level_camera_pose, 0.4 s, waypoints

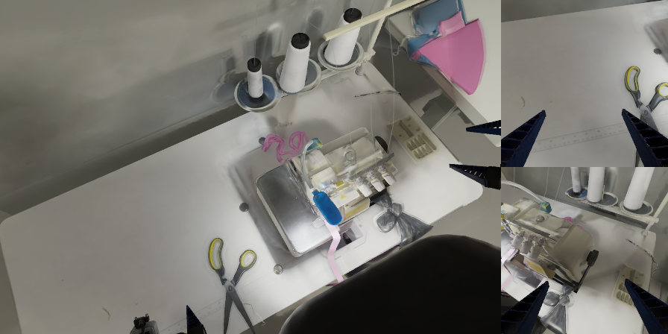R 457 651 323, -67 59 44, 55 1 83, 103. L -186 789 -14, -23 64 73, 96 1 29, 103. Camera 924, 0 92 39, 100 0 0
R614663331433559544555501583103 L454697247477564573596501529103

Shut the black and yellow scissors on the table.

L476708262494589546600502509099
